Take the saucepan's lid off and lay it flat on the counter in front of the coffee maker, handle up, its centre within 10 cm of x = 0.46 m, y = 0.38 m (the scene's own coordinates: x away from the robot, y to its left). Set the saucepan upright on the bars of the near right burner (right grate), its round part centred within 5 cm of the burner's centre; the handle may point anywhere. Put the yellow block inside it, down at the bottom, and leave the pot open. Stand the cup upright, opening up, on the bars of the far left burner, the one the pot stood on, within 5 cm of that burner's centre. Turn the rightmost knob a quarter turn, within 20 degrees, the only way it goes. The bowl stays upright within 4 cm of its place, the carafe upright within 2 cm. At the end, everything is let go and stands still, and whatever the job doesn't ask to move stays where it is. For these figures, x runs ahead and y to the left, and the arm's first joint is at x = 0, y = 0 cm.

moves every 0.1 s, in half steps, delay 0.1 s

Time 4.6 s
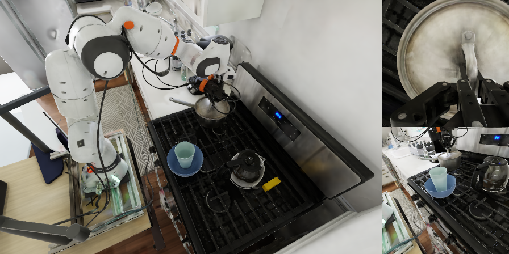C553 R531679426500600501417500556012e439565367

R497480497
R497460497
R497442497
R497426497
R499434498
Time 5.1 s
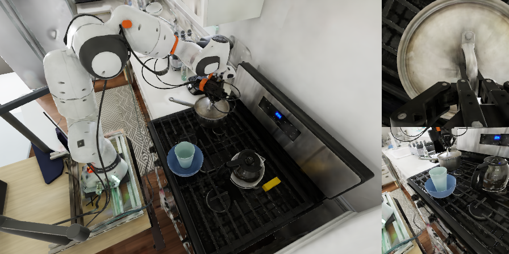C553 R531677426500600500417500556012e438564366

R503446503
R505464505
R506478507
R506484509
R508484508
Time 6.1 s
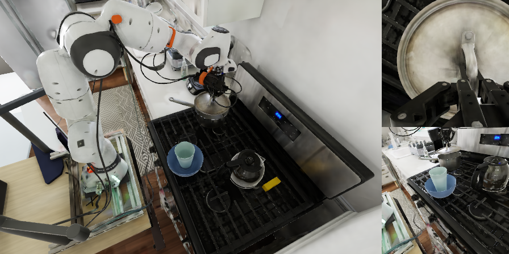C553 R531669425500600499417501556012e435563365

R502506506
R500508506
R499506504
hold
hold
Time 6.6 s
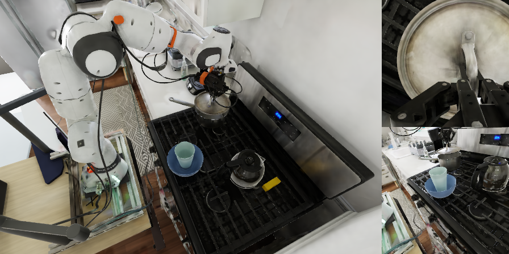C553 R531669426499600499417500556012e435563365

hold
hold
hold
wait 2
R474494513
R451490527499502498490
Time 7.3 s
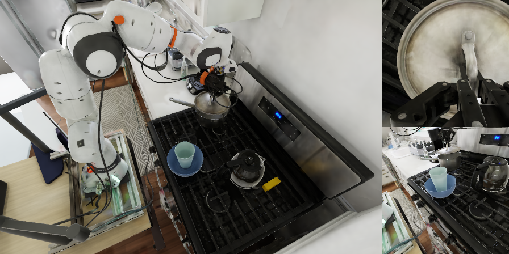C553 R531669426499600500417499555012e435563366

R410476550499504498490
R374462564498508499490
R350454576498512499490
R339448581497514497490
R345456588497514497490
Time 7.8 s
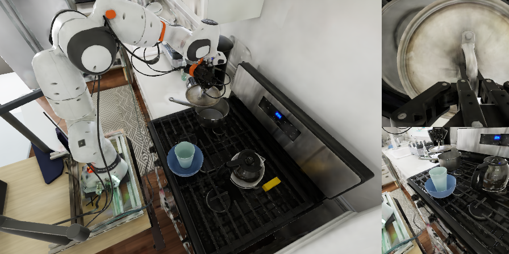C553 R516665439498600501417498555012e430561366

R355466593497516497490
R372488603498516499490
R386506612498516499490
R407536619496516499490
R426560629496516499490
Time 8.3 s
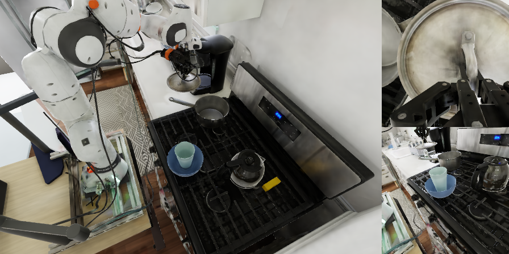C553 R490660460499600501420499560012e422560368

R444598620498516499490
R456630610497516497490
R458656577497516497490
R455668549497514497490
R457664524499512496490
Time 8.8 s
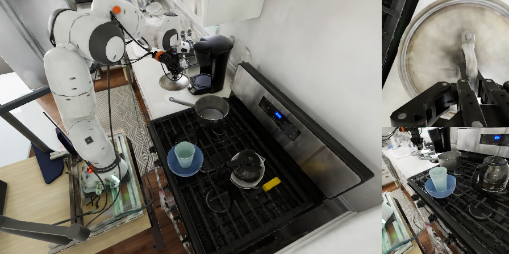C553 R477678479498600500424499565012e430565379

R460658504499510496490
R471634493498510494490
R483616490498508494490
R494586493500506492490
R499564496500504492490
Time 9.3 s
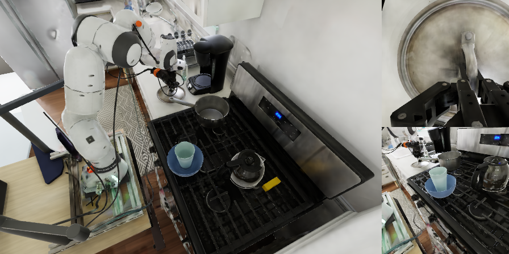C553 R471704480496600500427497568012e438573387

R501538496500504492490
R499520496500504492490
R499510496498504492490
R498506494498502492490
R498506494498502492490
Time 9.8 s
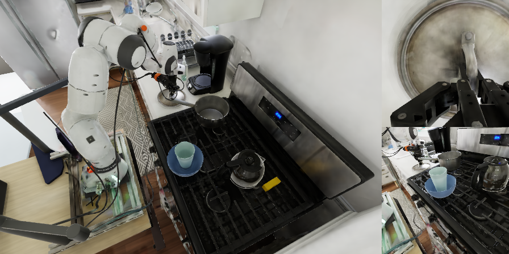C553 R471710481496600500427497569012e440575390

R498506494498502492490
R498504494498502492490
R497504495
R498500494
R500498494
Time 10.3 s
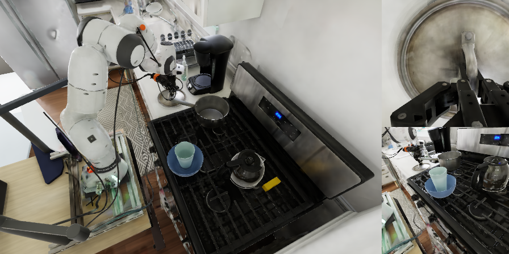C553 R471711481499600499428500569012e439575391

R500498492
R500498492
R500498494
R499498496
hold
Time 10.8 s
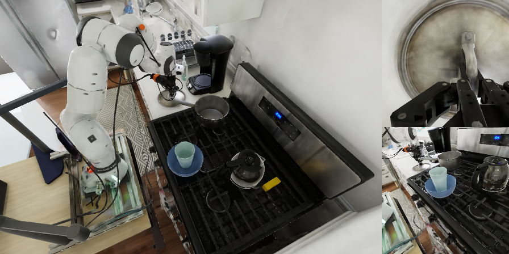C553 R471711480500600499428501569012e438575391

hold
hold
hold
R501498502501500502531
R501498502501500502531
R501498502501500502531
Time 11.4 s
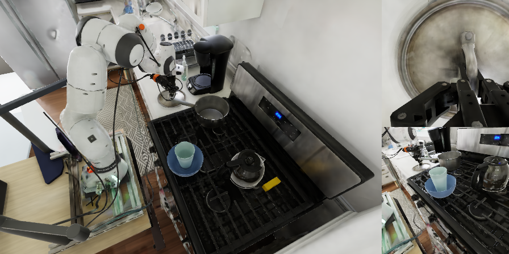C553 R471710480500600499428501569017e438575390

R500500500501500502522
R498504499501500502514
R498506499501500502505
R498506499
R498506499
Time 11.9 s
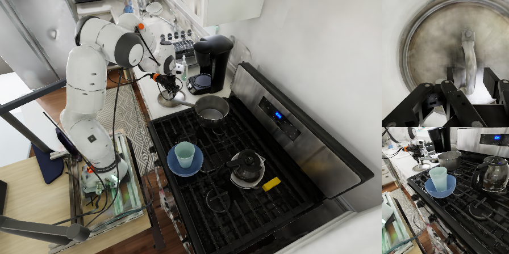C553 R471710480501600499428501569044e438575390

R498504501
R499504502
R497502503
R497502505
R497502505
R499478504
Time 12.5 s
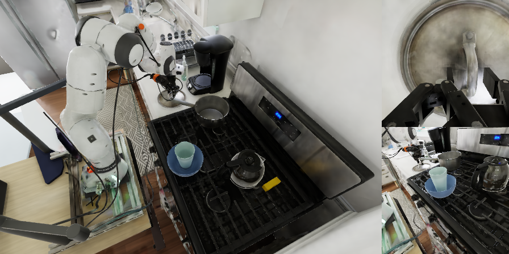C553 R471710479500600499428501569044e438574390

R499454502
R516424490498500499500
R534398473495500497500
R565386442490500492500
R591382419487500491500
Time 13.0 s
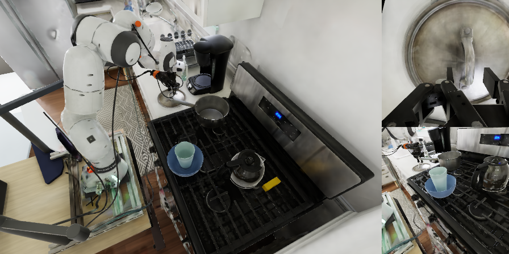C553 R473702479500600500429500570044e436572387

R606392400486500487500
R615404392484502488500
R619418385484502486500
R620426382482502486500
R615432387482500486500
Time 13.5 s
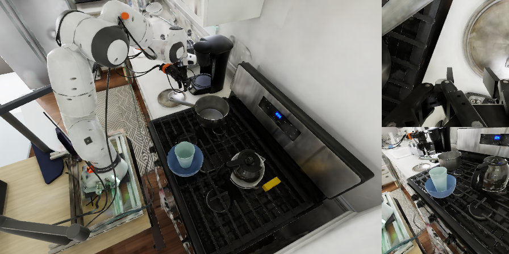C553 R493685463507600494431509572044e432565377

R611432393482500486500
R593438412485498489500
R578442428487498491500
R550456454490498494500
R530468474493498496500
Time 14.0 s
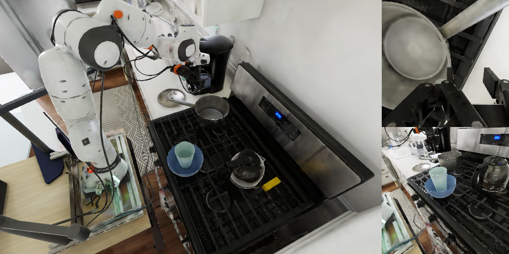C553 R511676446512598488433517572044e431563372

R515478486493498496500
R510482489493498498500
R510484489493498498500
R508484490493498498500
R509484494495498497500
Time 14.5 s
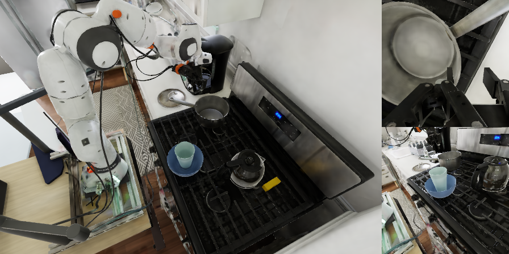C553 R513675444513598486433519572044e431563371

R505488497
R504494499
hold
hold
hold
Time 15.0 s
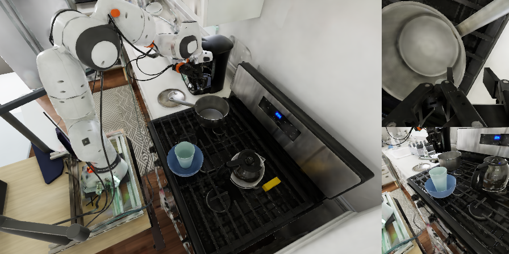C553 R514673444514598485432521571044e430563371

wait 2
R503530497
R504560493500496500500
R510594489
R514622490
R515616494
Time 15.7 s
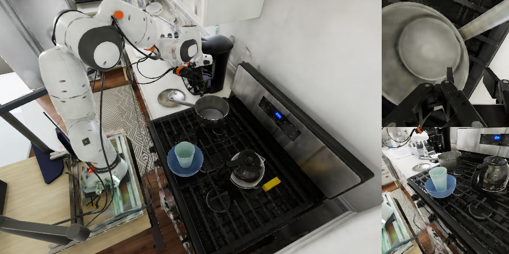C553 R514679442514598483431522569044e432564372

R514600496
R509564504504502499460
R504534507506504498460
R503514510505504497460
R503506510505504497468
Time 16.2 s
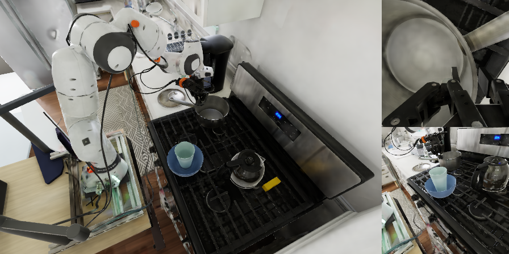C553 R516692440513598483429522567027e438567375

R503506510505504497478
R502506508505504497487
R502506506505504497493
R502506506504504499493
R499506504504502499493
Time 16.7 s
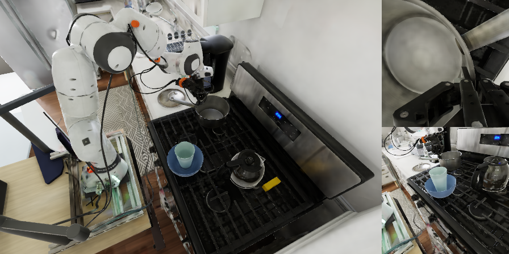C553 R516692441514598483430522568006e438567375

R499506502
R497506503
R496506501
R496506501
R496492501
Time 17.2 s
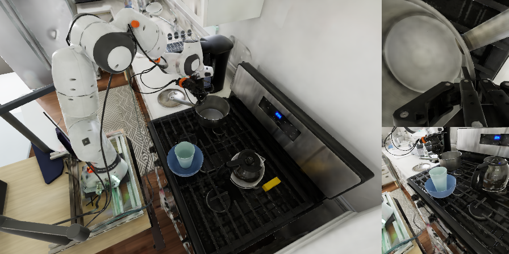C553 R517692441515598485431521569006e438567375

R496476499
R496442499
R496406499
R496368499
R495336497
R495344495
R496366491
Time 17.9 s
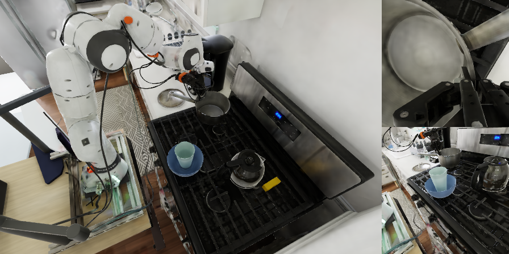C553 R517683442515598486432520571006e435565373

R495404489497496503493
R493434489497496503493
R496452491495496503493
R496456493497494503493
R496456493497494503493
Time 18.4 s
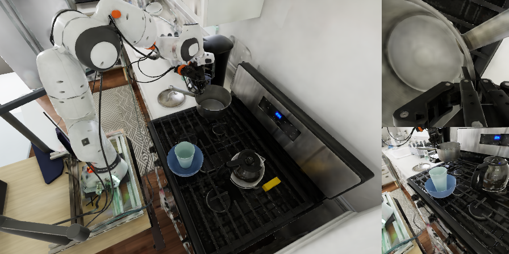C553 R516674442516598486433521571006e430563370

R496456493497494503493
R496458493497496503493
R496464493
R496478493
R497492495
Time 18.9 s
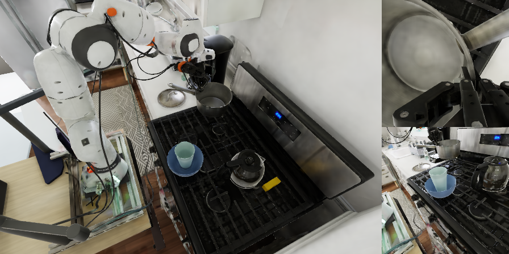C553 R516668442515598485431521569006e429562369

R499504498
R500510500
R502510501
R502510501
R501510502
R501510502
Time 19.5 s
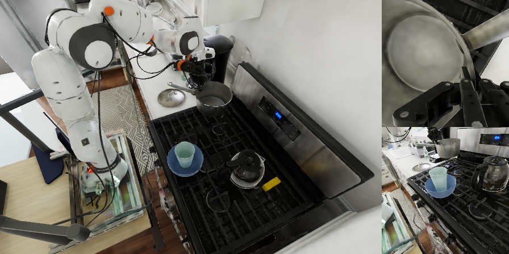C553 R516667441515598485431521569006e428561369

R501506504
R503504503
R503500503
R503498503
R503498503
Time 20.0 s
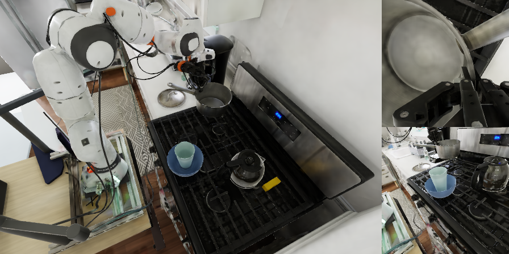C553 R516668441514598484430521569006e429562369

R504496476
R505496447
R502478396500502500493
R497456354
R489432323499504498493
R482414310
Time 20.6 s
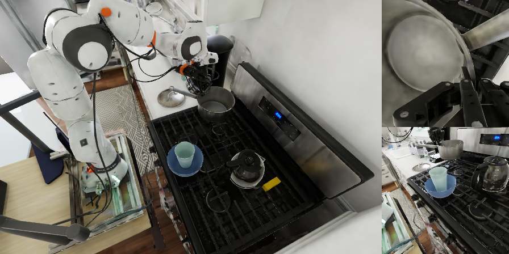C553 R519667430513598484431520570006e425560365

R471408307
R461412308501502498493
R457422309502504499493
R457432309
R459444310502504499493
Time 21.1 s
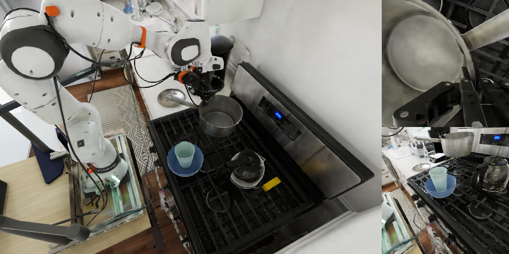C553 R519652396514598484434521572006e407556353

R462450314
R465460315502502499493
R468466314500502500493
R474478312
R478486311498502499493
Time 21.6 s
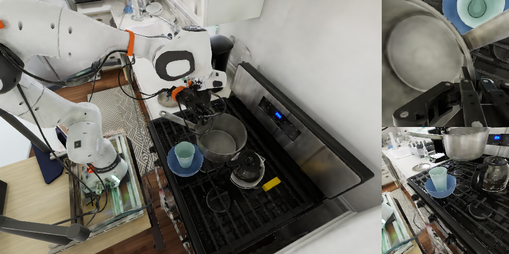C553 R515645361512598485436520574006e392557344

R483506314
R488520317497502497493
R499552337
R510580357498500494493
R522616408
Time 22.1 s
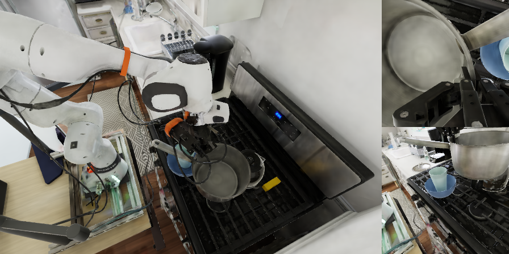C553 R512648326511598484439520577006e388558341

R534644448498500499493
R540652494
R541648522
R536630526498502499493
R529614524
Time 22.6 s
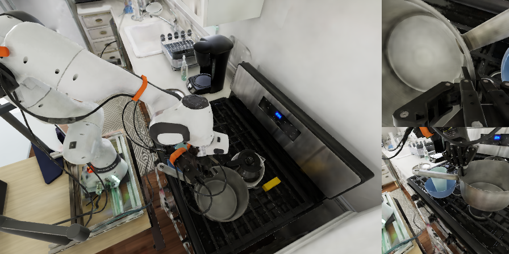C553 R515673319511598485438519576006e401556342

R523596517497504497493
R517586510497504495493
R514564507497502495493
R512546505
R511524503
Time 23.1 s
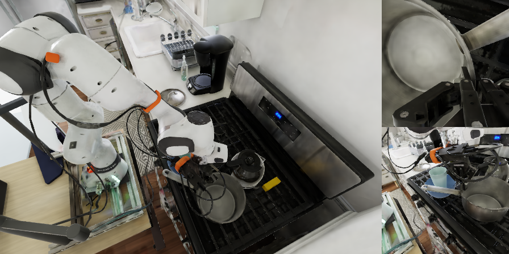C553 R517690321511598484439520577006e416557344

R507512502
R502510501
R501510502
R501510502
R501510502
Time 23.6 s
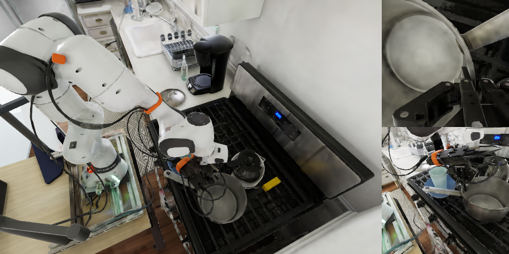C553 R518691321512598483439521576006e418557344

R499510502
R496508501
R494508502
R494506502
R494506502
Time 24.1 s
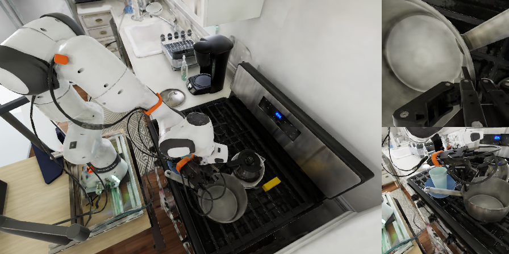C553 R519692321513598483440522577006e419557344

R494504500
R496504499
R496504499
R496502499
R496502499
R496502499
R496502499
R496502499
R496502499
R496502499
R496502499501500502533
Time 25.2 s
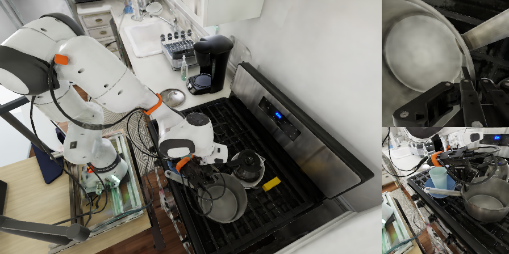C553 R518692322513598483440522577006e419557344

R496502499501500502533
R496502499501500502532
R502498501500500500523
R505494503500500500514
R507494502500500500505
